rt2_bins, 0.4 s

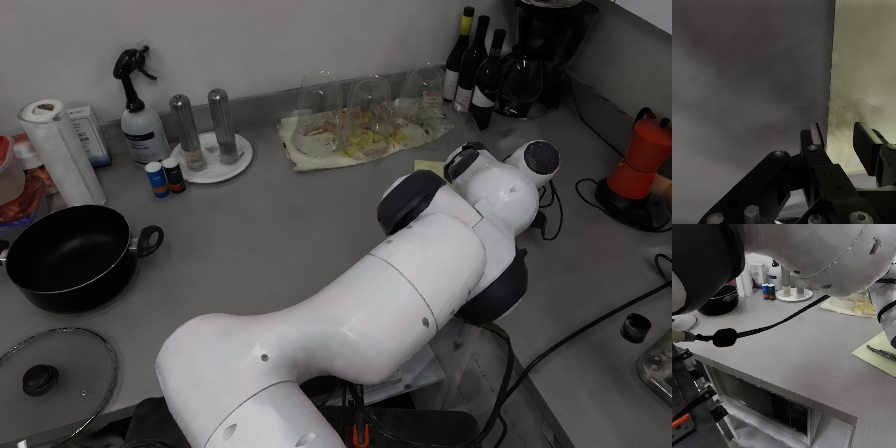R 745 -465 25, 57 -6 -82, 19 98 6, 30. Camera -176 -84 874, 69 2 -73, 3 -100 0

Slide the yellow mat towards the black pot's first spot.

0 128 128 128 128 128 128 168
